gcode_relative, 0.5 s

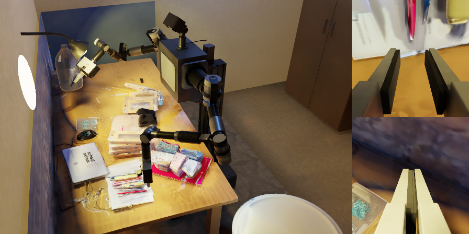R 672 -340 272, 79 23 -57, 35 -93 10, 0. L 470 515 63, 0 0 -100, -27 -96 0, 18. Base. Head 9 52. Camera 800 1686 1300, -31 -76 -56, -92 38 0

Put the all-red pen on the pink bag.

T2 G91 G1 X5.6 Y-3.3 Z-6.5 A-0.4 B-0.6 C0.2 S17.4
M100 (base) 0.0 0.0 0.1
